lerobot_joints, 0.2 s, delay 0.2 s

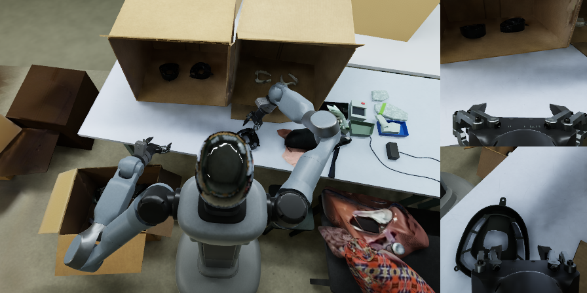R joints -150 -61 93 56 41 17 -68, 546 -117 55, -21 44 -87, 88 48 3, 60. L joints 103 -43 -56 -126 -49 33 4, 420 331 108, 79 -21 -58, -26 -96 -1, 103. Camera -190 5 1242, 46 2 -89, 6 -100 1
{"right_j1.pos": -150.2, "right_j2.pos": -60.8, "right_j3.pos": 92.7, "right_j4.pos": 56.1, "right_j5.pos": 41.2, "right_j6.pos": 16.6, "right_j7.pos": -68.4, "right_grip.pos": 58, "left_j1.pos": 102.6, "left_j2.pos": -42.6, "left_j3.pos": -55.9, "left_j4.pos": -126.4, "left_j5.pos": -48.7, "left_j6.pos": 33.5, "left_j7.pos": 4.0, "left_grip.pos": 100}

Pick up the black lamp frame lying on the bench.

{"right_j1.pos": -152.8, "right_j2.pos": -62.3, "right_j3.pos": 92.2, "right_j4.pos": 55.7, "right_j5.pos": 40.2, "right_j6.pos": 16.5, "right_j7.pos": -65.6, "right_grip.pos": 58, "left_j1.pos": 102.6, "left_j2.pos": -42.6, "left_j3.pos": -55.9, "left_j4.pos": -126.4, "left_j5.pos": -48.7, "left_j6.pos": 33.5, "left_j7.pos": 4.0, "left_grip.pos": 100}
